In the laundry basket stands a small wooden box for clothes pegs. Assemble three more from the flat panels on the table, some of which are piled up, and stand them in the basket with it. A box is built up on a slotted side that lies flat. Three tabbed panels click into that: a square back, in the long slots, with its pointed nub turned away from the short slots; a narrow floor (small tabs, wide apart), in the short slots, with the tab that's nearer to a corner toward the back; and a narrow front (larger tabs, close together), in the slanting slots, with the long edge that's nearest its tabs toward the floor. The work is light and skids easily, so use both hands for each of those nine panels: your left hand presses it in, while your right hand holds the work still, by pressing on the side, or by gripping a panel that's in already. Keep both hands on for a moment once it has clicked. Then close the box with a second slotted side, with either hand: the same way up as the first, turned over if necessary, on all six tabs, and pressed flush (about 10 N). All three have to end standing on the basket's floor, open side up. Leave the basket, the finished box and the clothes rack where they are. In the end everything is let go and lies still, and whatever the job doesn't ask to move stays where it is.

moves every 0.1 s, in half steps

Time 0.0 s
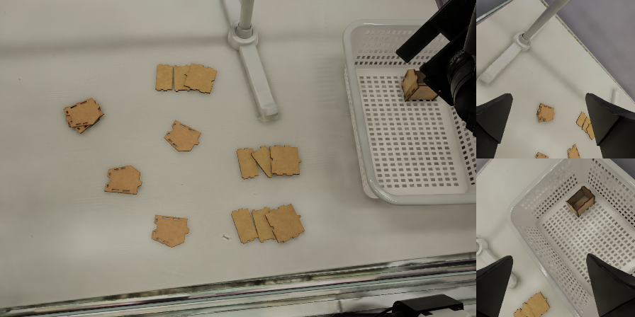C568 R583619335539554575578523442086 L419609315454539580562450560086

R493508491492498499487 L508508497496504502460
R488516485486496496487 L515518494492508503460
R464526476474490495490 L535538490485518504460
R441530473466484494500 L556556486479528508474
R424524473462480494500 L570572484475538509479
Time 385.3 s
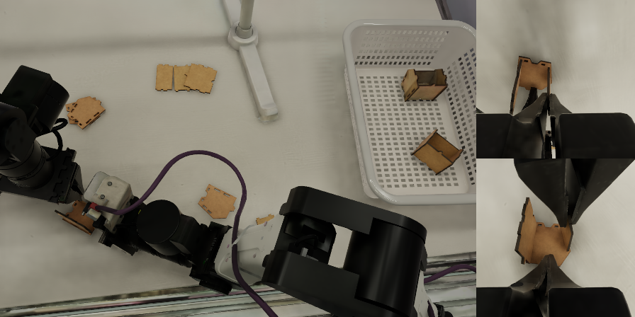C568 R458676290412530537538499592000 L454668297495600497518504598002

R488470503503500510500
R488470503503500510500
R489470505503500510500 L502502504
R491472505503500510500 L502502504
R492476503503500508500 L501502506
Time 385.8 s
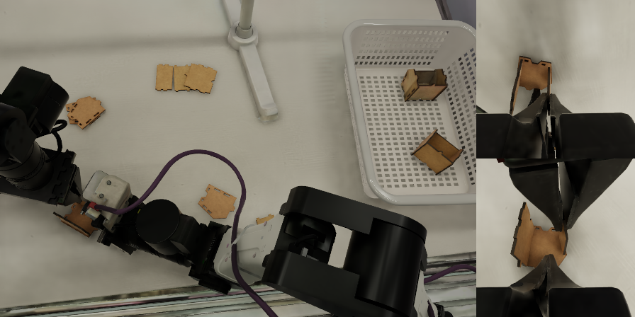C568 R457675290412528537538499592000 L454668297495600496519505598002

R494480501503500506500 L501502506
R496484502 L501500506
R498488502 L501500506
R500490502 L503500506
R500492500 L501502506
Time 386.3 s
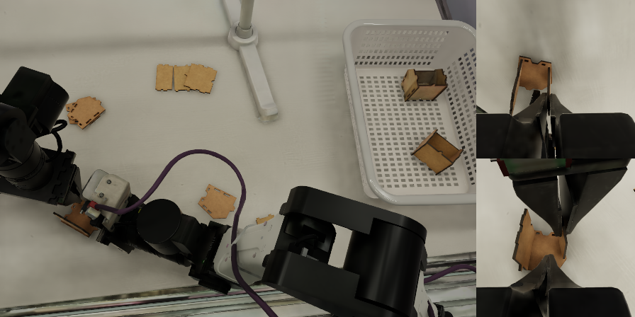C568 R457674291411526537538499592000 L454668297495600496519505598003

R500492500 L501500506
R500492500 L503500506
R500494500 L501500506
R500494500 L501500506
L501500506
L501500506
L501500506
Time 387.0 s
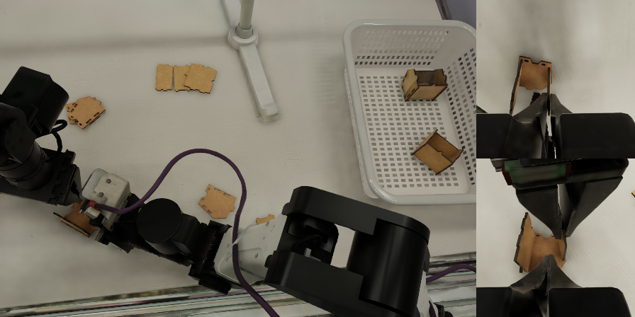C568 R456672291411525537538499592000 L454668297495600496519505598003

L501500506
L501500506
L501500506
L502500504
L501500506
L501500506
L501500506
R504504500 L501500506
R504504498 L503500506
R513496495498500496500 L501500506
R521486490496500496500 L501500506
R536468486497500494500 L501500506
R546458481497500492500 L501500506
R551456476495502489500 L501500506502498498521
R555460476495502489500 L503500506502498498521
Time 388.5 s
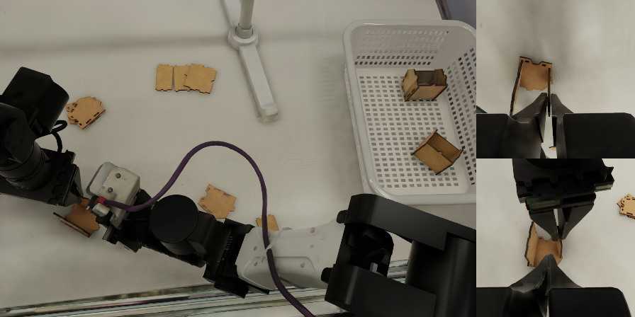C568 R461660289410523538539499592000 L453669296493600494518507598013

R559478472488502483500 L503500506502498498518
R564496467482500478500 L514488520509498493500
R572522468471504471500 L514476520509498491500
R580542469462506466500 L513470511505500492500
R587564478452510458500 L511448507505500492500
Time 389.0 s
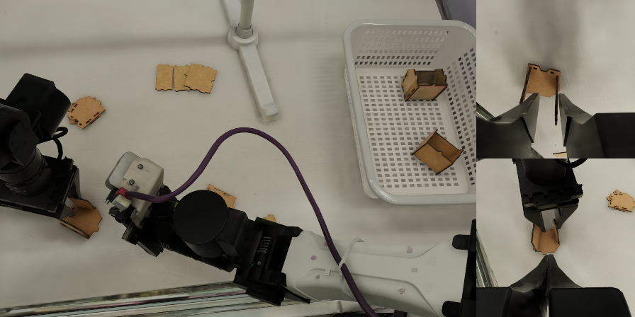C568 R470649286412528538540502591000 L452670294491599491517511598023

R592578484447514454500 L513428506503502492500
R596584491443516451540 L515414514509510491500
R596578491443518451540 L516412518511518489500
R590564488443518455540 L516428516513532487500
R584550485444520458516 L517444514514544485500
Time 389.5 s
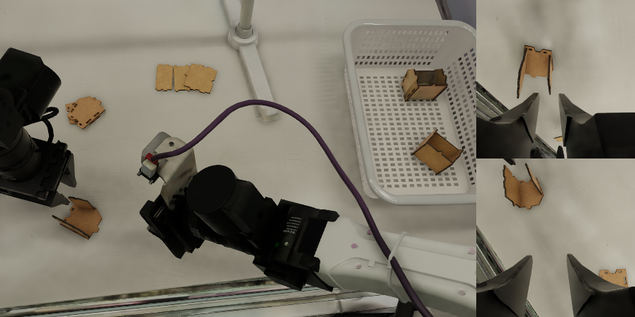C568 R486657287426556537552514584041 L452659296492600494521507597023

R584546485446522460512 L515462508514554485500
R586546484446522458505 L515470506516560486500
R591546482449524456500 L513474510518564486500
R593544482449524456500 L513476511520564486500
R593538482451526454500 L513482511520566486500
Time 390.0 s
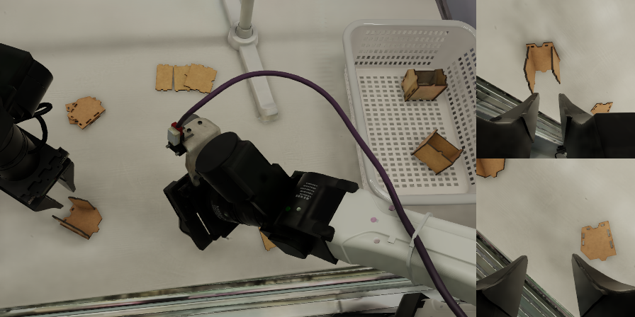C568 R501660289446579531569521569053 L453655293495600500553503585023

R593538480451526454500 L513484513522566486500
R595540480451528452500 L513488511524566487500
R595544478451530450500 L513488511523566489500
R599546477452530446500 L513488513525566489500
R599542477454532446500 L512488515527566491500
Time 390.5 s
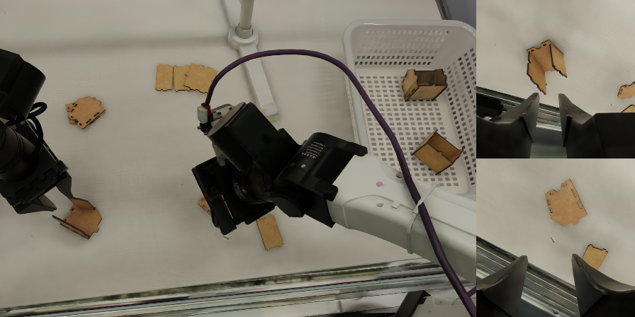C568 R515662290469593521584516552053 L452655291498600507579497561023

R597538481458532447500 L514488516527566491500
R599536483460532445500 L514488518529566491500
R588540490465530450500 L516486520529568491500
R575544494471528454500 L516488520531568493500
R559552491476522463500 L518486520531568493500
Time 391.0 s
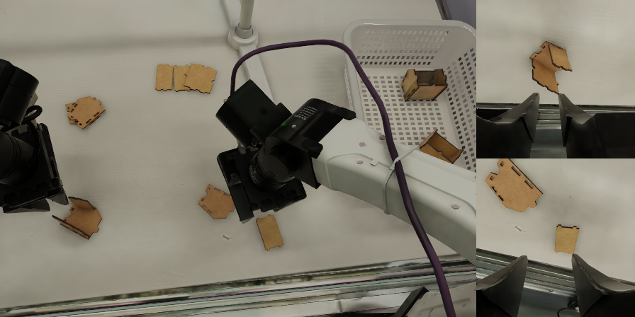C568 R526666292492599510593504536053 L451655289502599515595493531023

R546554487481516472500 L518486520531564495500
R536544486484510478500 L520486520527552493500
R532538481484508482500 L522486521529552495500
R533538478484506482500 L522486519529556495500
R531538475484506482500 L522486519533562496500
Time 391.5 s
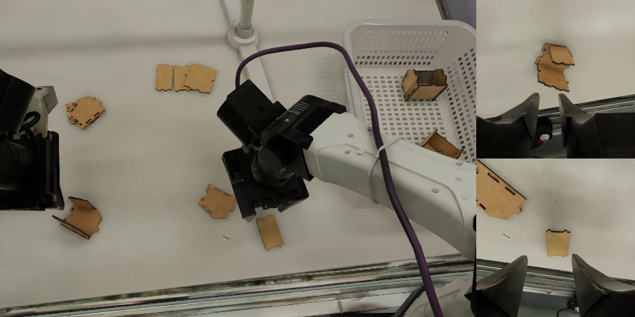C568 R528669292497600508595500533053 L450655288505597523600494503023

R531536475484506482500 L524484521535566496500
R529532475486506484500 L524484521536566498500
R527530477486506484500 L524484523536566498500
R529528477486506484500 L526484523536566500500
R527526477486504484500 L524482523536566500500
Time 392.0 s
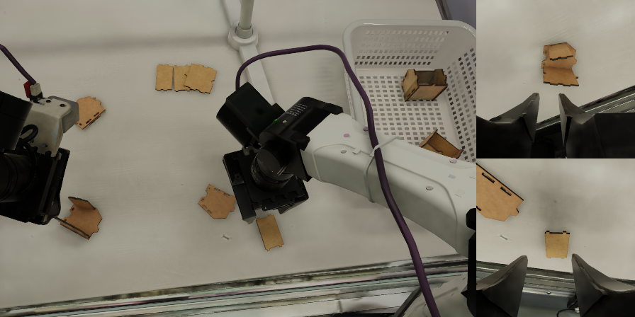C568 R529670292498600507595500532053 L448655286510595531596499473023

R527524479488504485500 L526482523538566500500
R520516482491502489500 L526482523538566500500
R513504487495502493500 L526482523540566502500
R507498495 L527480525540566502500
R502498498 L527480525540564502500
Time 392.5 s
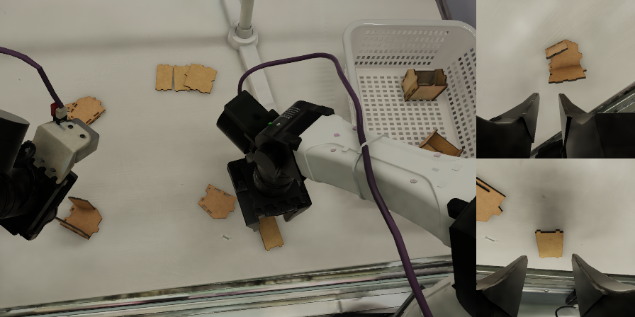C568 R532673289504600502595496531053 L447655285516590540580512441023

L527480525542564505500
L530478523542564505500
L530478523542564505500
L530476523542560505500
L530478523542558505500
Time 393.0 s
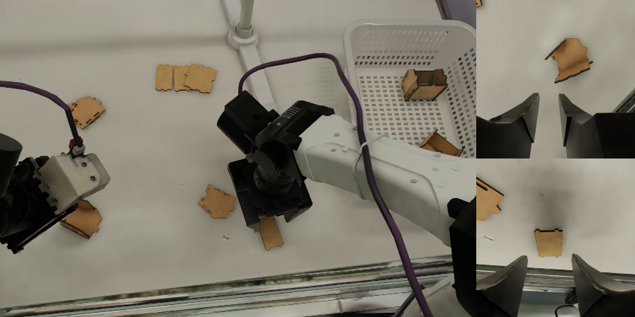C568 R532673289505600501595495531053 L446655285522585547557528423023

L532478522538552504500
L530478521534544502500
L530478523528534497500
L528478523523524495500
L528480523519518492500
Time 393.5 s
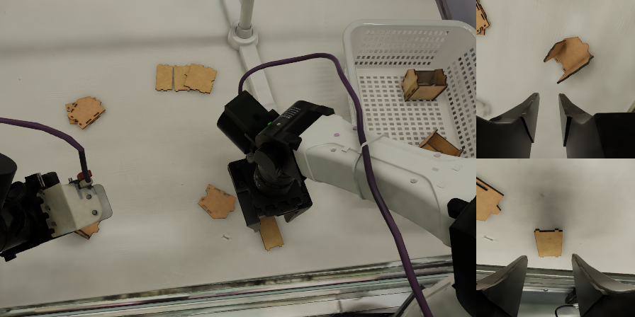C568 R532673289505600501595495531053 L446655285527582551541539417023

L528478523517514490500
L528478523515512490500
L528478523515510488500
L528480521513510489500
L524484517511508489500
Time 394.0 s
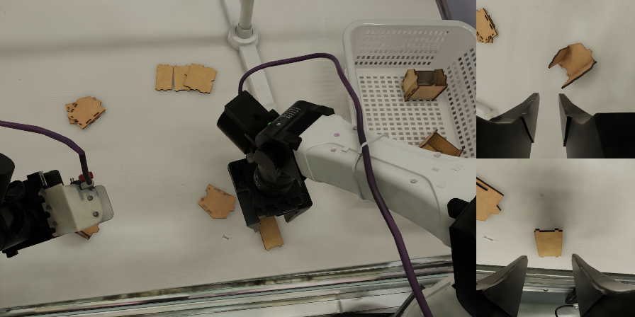C568 R532673289505600501595495531053 L447654286530579554538542418023

L517490510507504493500
L508494505
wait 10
R498502502
R498504504
R496512504502500502500
R496520504
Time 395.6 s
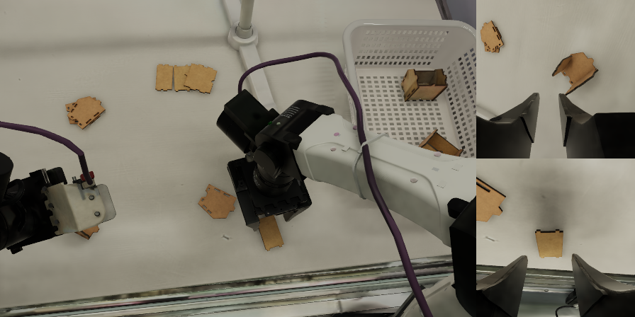C568 R531673290504600502595496530053 L450652288534576556538543418023

R498528502
R502536498
R509538491
R513540487496500496500
R516534486494500495500
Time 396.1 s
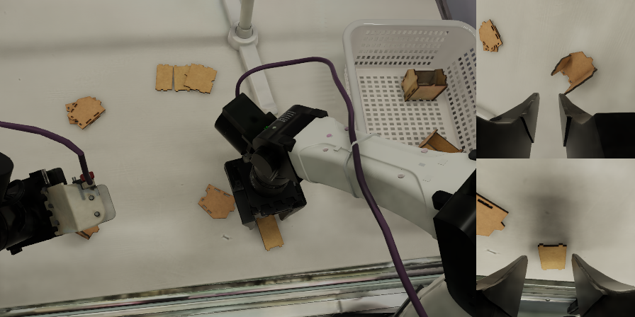C568 R530677291503600503595497530053 L449653288534576555538543418023

R513528487494498495500
R513522487496498496500
R516520486496498496500
R516516484496498496492
R516514486494498495492
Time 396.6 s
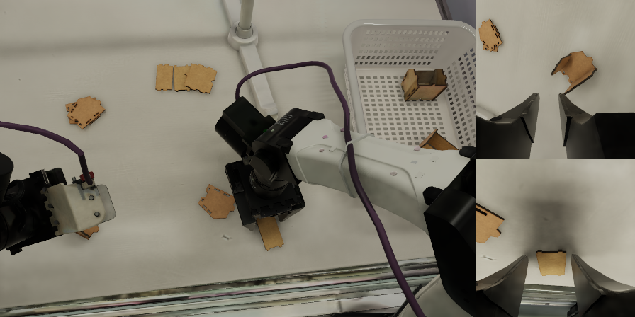C568 R530679291503600503595496530049 L449653288533576555538543418023

R513512487496498496494
R513512487496498496500
R513512487496500496500
R513512487496500496500
R511512487496500496500
R511512487496500496500
R513512487496500496493
R513512487496500496493
R511512487496500496491
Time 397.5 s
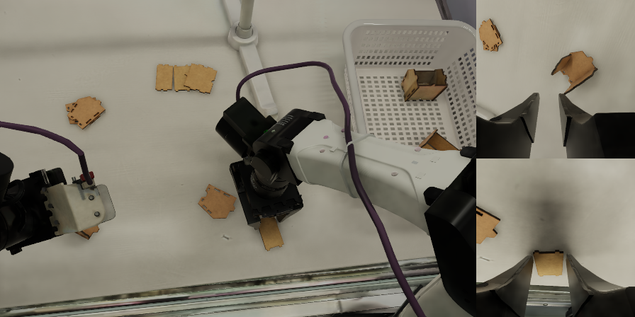C568 R531679291504600504595495531039 L449653288533576555538543418023

R508512485494500497500
R506512485494500497493 L504498504504502502522
R506512485494500499495 L507494509508504503522
R506512487494500499487 L519490510515510506516
R506512487494500499490 L533486512523518507500
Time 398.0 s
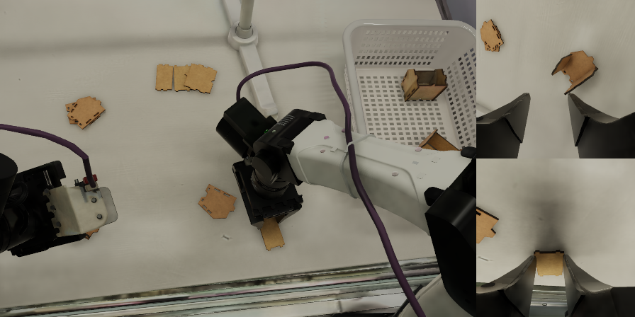C568 R532679291504600504595495531032 L450653287533576556535545418044

R506512485494500497491 L549482512531526508500
R506512485494500497492 L557478514536528506500
R510504481492500497492 L561474515540530506500
R513498477491500495490 L562472517542530507500
R509478475488506497490 L564468517544530507500
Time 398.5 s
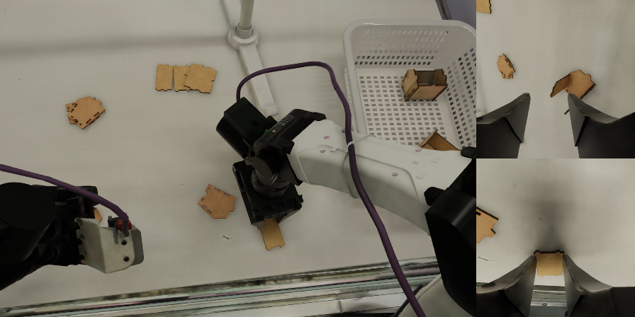C568 R532679291504600504595495531032 L460652286541569560515560421044

R503460476486512498490 L566466518544530507500
R488446481483524504490 L566466518544528507500
R466434494485536512490 L568468518543528509500
R449434506484546516490 L569470516545528509500
R443440506480554518490 L569466514545526509500
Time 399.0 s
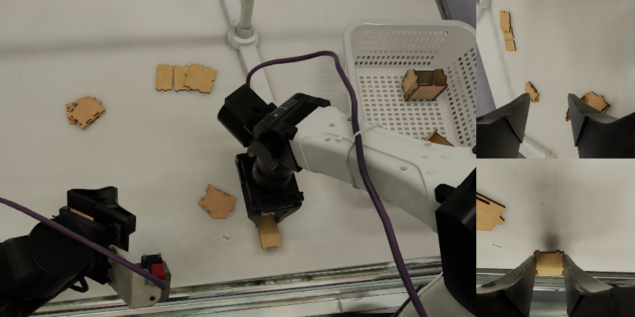C568 R529673291502600497598498518032 L471650287550560563494575434044

R443446502476556515490 L569464512547526507500
R446454500470560513490 L571460512548526505500
R446458498466560512490 L571462510548524505500
R444458500466560512490 L570462508548524505500
R444456500465560510490 L564468505542522507500
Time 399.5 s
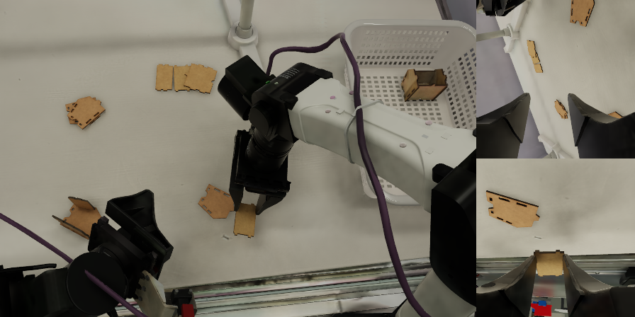C568 R521668293494599487599505489032 L482649287556551565478585452044

R441454501465560510490 L556472502538518506500
R441452501463560508490 L542478503528512503500
R443452502461560508490 L532480502520510500500
R458460497469544505490 L520480504514504498500
R460460496469540505490 L514482504511502495500
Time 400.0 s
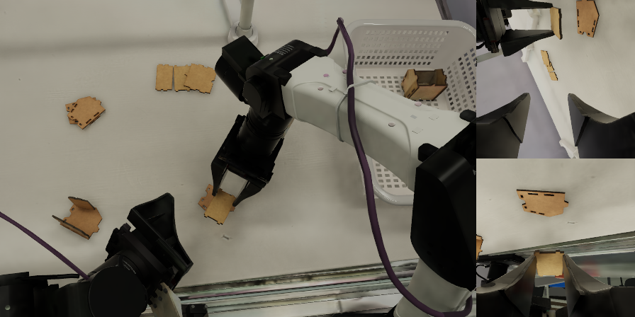C568 R512663296484595475591504458032 L488648286559546566469589466044

R462462496472538503490 L512484503509502495500
R462462498471536505490 L510486503507502495500
R470468499477528504490 L510488503506502497500
R474470497479524504490 L510488503506502497500
R476470499479522504490 L508490501504500496500
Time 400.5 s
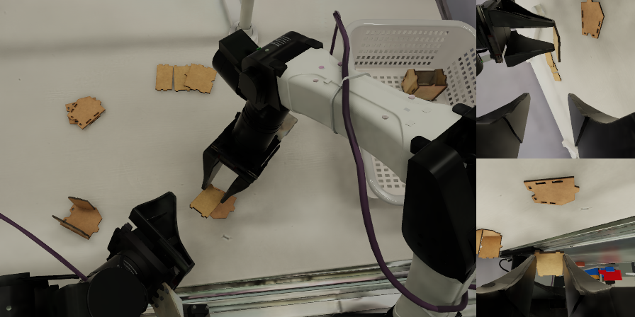C568 R508660296479593469583500444032 L489647287560544567469590468044

R474470501481522504490 L506492501
R474470501481522504490 L502496500
R480472498483518504490
R480474498485514504490
R480474500485512504490
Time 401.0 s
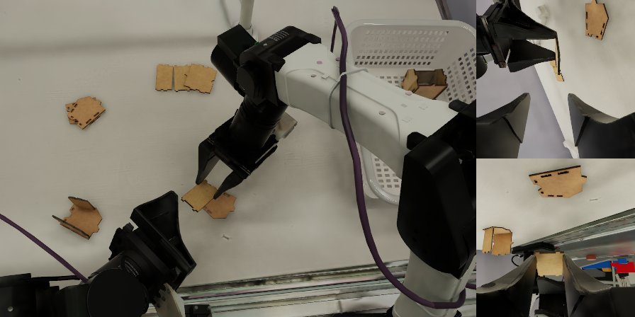C568 R505658297476591466577497437032 L490646287560543567471590469044

R482476500487510505490
R486478498490510503490
R491478495490508503490
R491478495492506503490
R491478495492506503490
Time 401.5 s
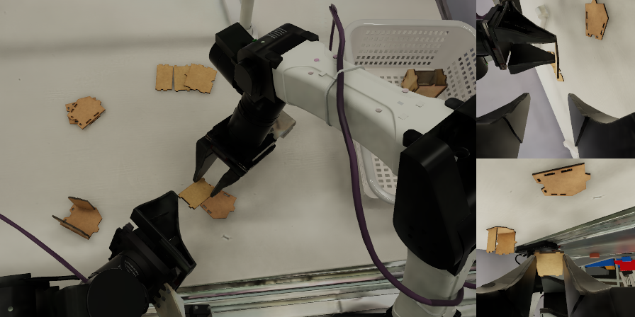C568 R504658298475590465576496435032 L490646287560543567471590469044

R491478495491506505490
R492482495492504503490
R494488495494502503490
R498494498
hold
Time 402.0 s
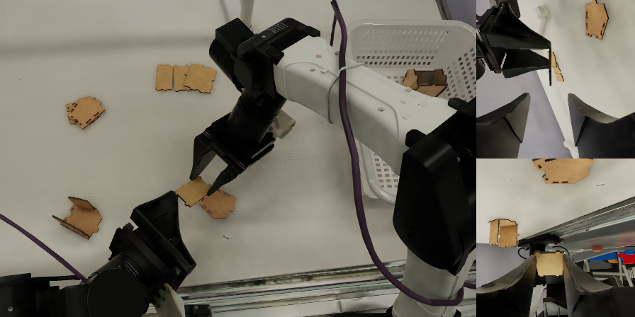C568 R502655297473589463575495434032 L490646287560543567471590469044

hold
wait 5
L506500501500502500500
L510498501500504498500
L519500510
L528500515498504496500
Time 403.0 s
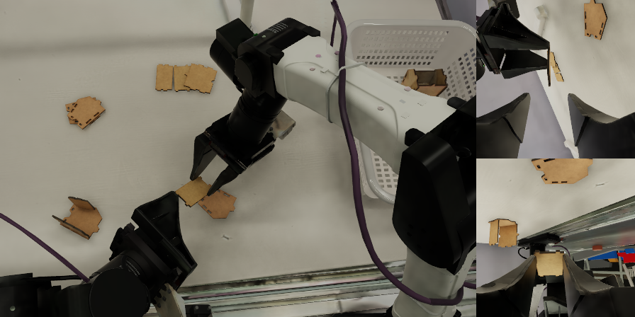C568 R503655297473588462575495434032 L490647287560543567469590469044

L534504524499502494500
L537498526499502492500
L540486523501504488500
L538480520502504486500
L536476518502502486500
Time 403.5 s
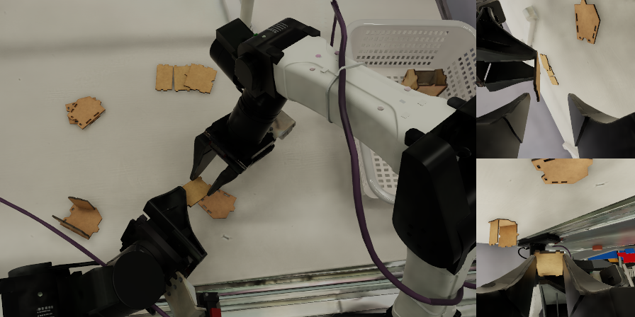C568 R503655297473588462575495434032 L492653291558547567466588467044

L532478518502502486500
L528480515501502488500
L525480513503502490500
L523478509503502490474
L521476506503502488474
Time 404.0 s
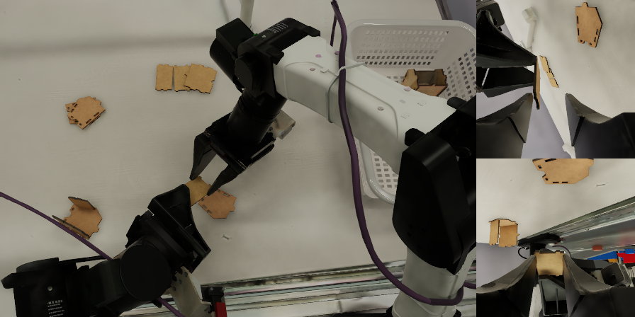C568 R502655298473588462575495434032 L493654292558547567466588467029

L521476506503502488477
L517482506501502490494
L517486506501502490492
L516492504501502492494
L514494504501502494495
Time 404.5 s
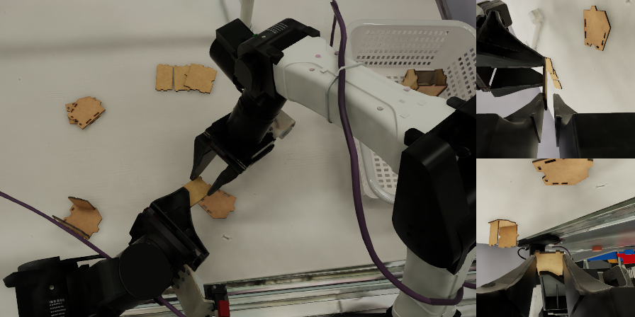C568 R503655298473589462575495434032 L495652293559545567468589468009

L512496501
L510496501
L508498501
L508498501498502498494
L508498501498502498494
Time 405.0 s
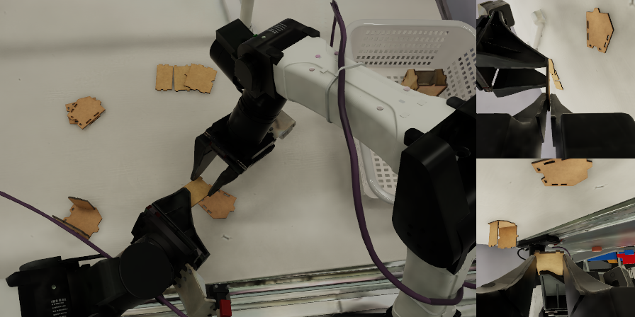C568 R503656298473589463575495434032 L495652293559544567469590469003

L506500501
R498498498 L504500498
R498498498 L504500498
R496496498 L504500498
R496498498 L504500498
R498498498 L504500498
L504500496
L502500496
L502500496
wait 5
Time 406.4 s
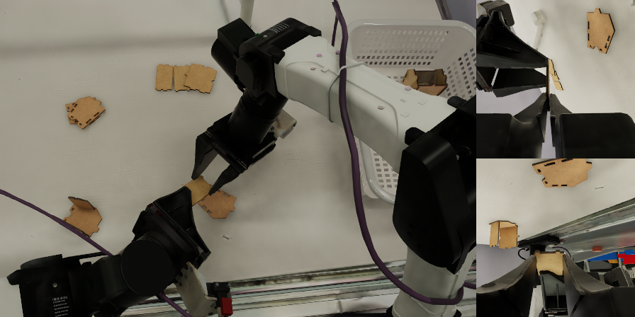C568 R503656298473589463575495434032 L495652294559544567469590468002

R498498498500502500518
R498498498500502500518
R498498500500502500516
L493496505
L491494507504492500499
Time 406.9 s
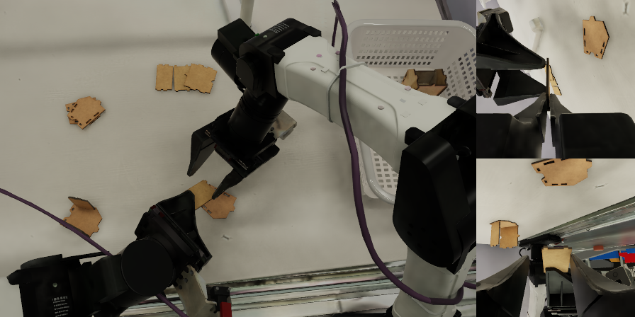C568 R503656298473588462574494433048 L497653293562545564468589467002

L491494509504492498499
L493494507504494498499
R504496498 L493496507504494498499
R508494499500498498500 L495496506
R514488504 L494502501498496500499
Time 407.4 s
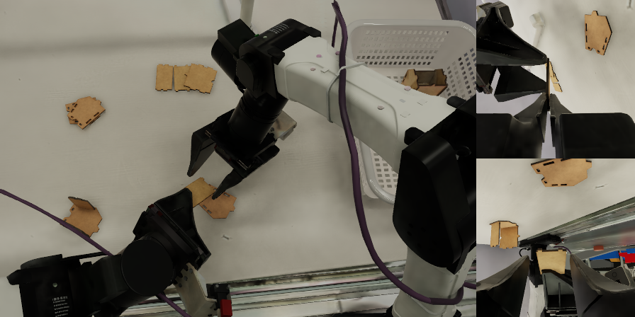C568 R503656298473588462574494433048 L496653293560545566469589468002

R519482508500496498500 L492510497494498501499
R524474515 L483516492482494500499
R526468523 L473522487472490501499
R524466533504496502500 L461516486460484498499
R524470535506496505500 L455508487452480495499
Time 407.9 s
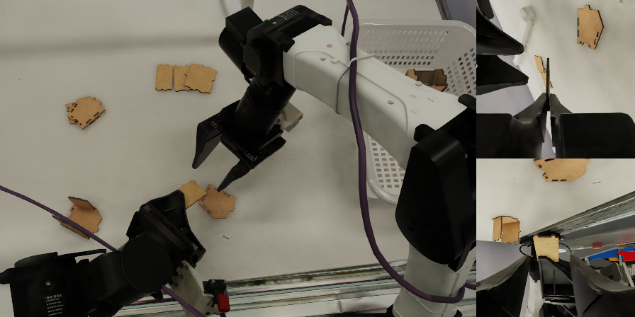C568 R505652300472588462574495433048 L493654293557550566471587460002

R515480530513488510500 L449504488447476492499
R503488527519484514500 L447506484442474494499
R488492515528476521500 L444514480440472495499
R477494511535470528500 L444516478440472497499
R472494503541466533500 L442516475440470497499
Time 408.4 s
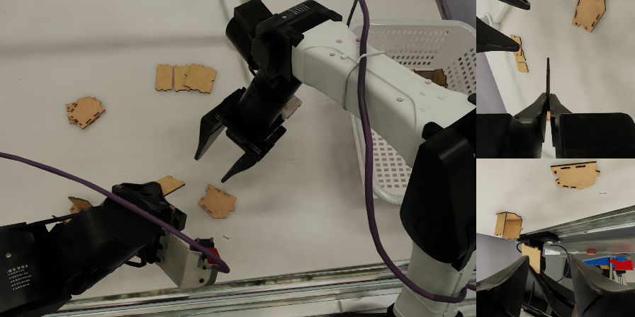C568 R505652303468589469579508440048 L484649294548563560489573432002

R466490496544464535500 L443514473442468498499
R458488493548462538500 L443510473442468496499
R454488495550462538500 L443508471444466496499
R454488499552462538500 L443508471444464498499
R454488501554462536500 L445506470444464498499
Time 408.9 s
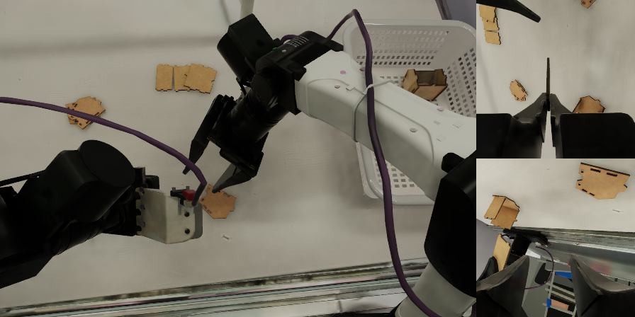C568 R501653299458588480586532461048 L474646294538576553511553416003

R453488503554462536460 L447508470446464500499
R453486503557464535460 L447512470445462502499
R451486505558464535463 L447514470445460502499
R451486505561466533491 L449514470447460502499
R451484509563466533500 L447516470449458502499
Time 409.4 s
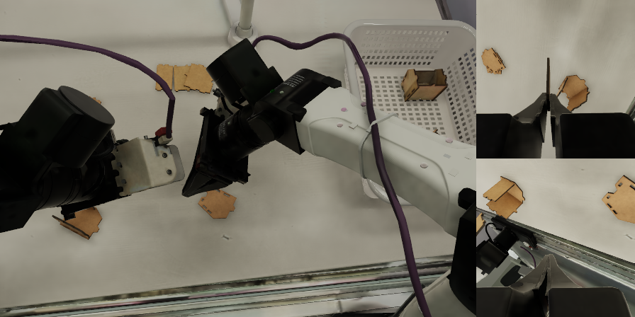C568 R495655295446584492584553489000 L465644294526587542535532412003

R451484511565468531500 L449516470451458503499
R452482515567470532500 L449518468451456503499
R452482517569472530500 L449518470453454505499
R452480517569474530500 L449518468455454505499
R450478518571476530500 L451516468455452505499
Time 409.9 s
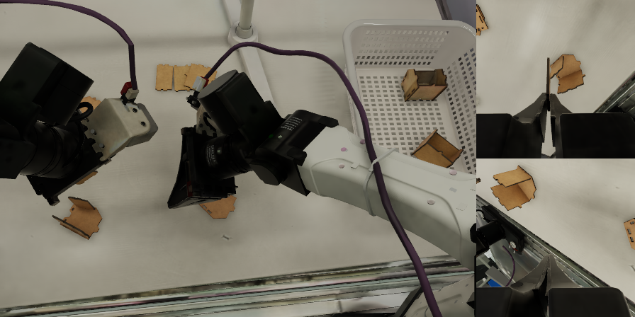C568 R491656291436577502576563516000 L457645294514594531557518420003

R448476518573476528500 L451514468457452507499
R447474520573478528500 L451512470459450507499
R447470520575480529500 L451512470461450510499
R447468522575482531500 L449512470460450512499
R447464520577484531500 L454516477467452510499
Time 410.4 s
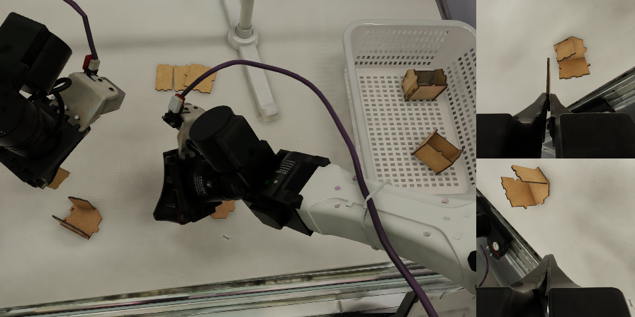C568 R485659288426566514563560550000 L448647294501599515581508441003

R445460522577484531500 L460520483473456511499
R445456522577486531500 L476534485479466508499
R445452522579488531500 L489544489485474504499
R447452522579492531500 L502562480488484503499
R447452520579492529500 L509578473488490501499
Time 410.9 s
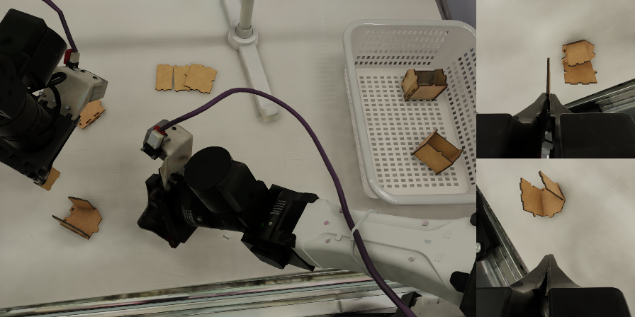C568 R478660285417551524549544575000 L445652295496599510590508456003

R449454520577496529500 L508580463484496502499
R449456520577498529500 L508572463484498502499
R452468517574500524500 L510550469486500500499
R456472513572500524500 L506536468488500501499
R454476513564502521500 L503524472488500501499
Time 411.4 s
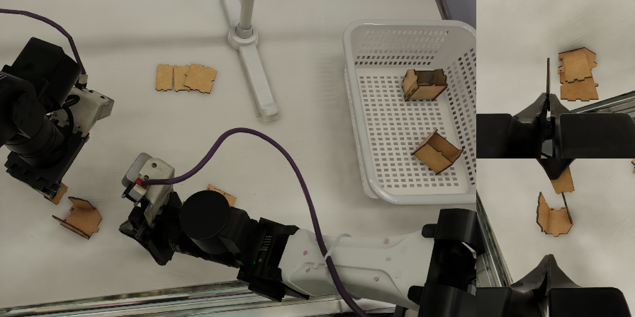C568 R472660282411534531538518590000 L446661294495600507590508458003

R456482513558502521500 L501518470488502501499
R454496519544504519500 L499516470486502502499
R451506525532504516500 L500516468486502502499
R450510533523506515500 L498516468486502502499
R448498536518508516500 L498516468486502502499
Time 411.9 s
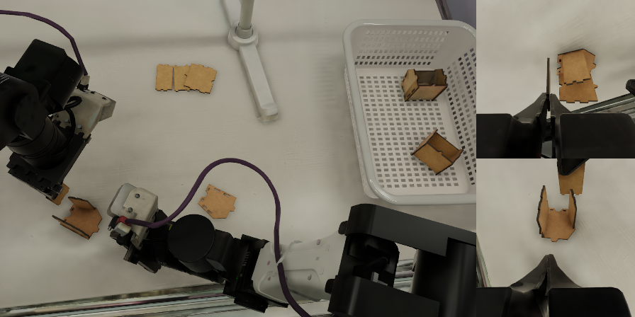C568 R467668282410529533535504593000 L447661293495600507590508457003

R446482536516508520500 L497514470486500500499
R456468531514508520500 L499510476490500501499
R462470530512506517500 L500504484492500499499
R466474530512508515500 L501500488
R466480530513508513500 L501498492
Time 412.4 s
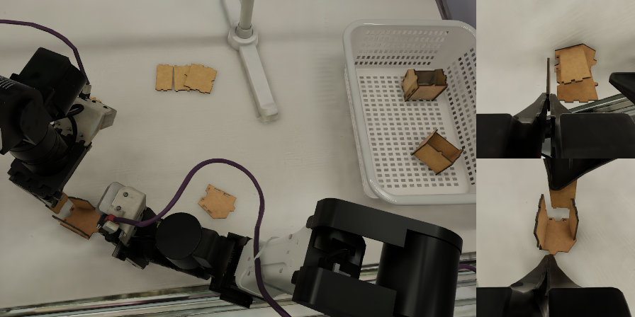C568 R462671284409526533535503594000 L446663291494600503590507457003

R468486531511508511500 L500498496
R470484531511508511500
R470482531511508513500
R472484531511508513500
R477482530511508511500
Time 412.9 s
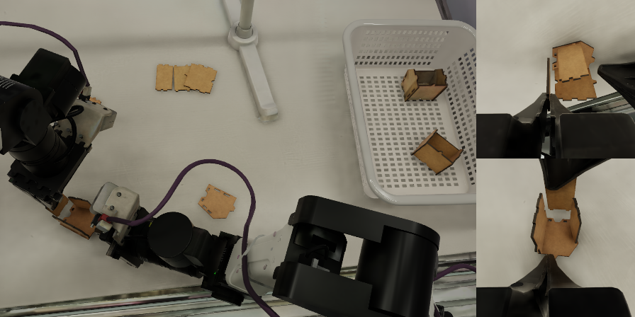C568 R460674284410527533535503594000 L446663290494600501590506457003

R479476530511508511500
R479468528513508513500
R481468528513508513500
R483470526511508513500
R483470528511508513500
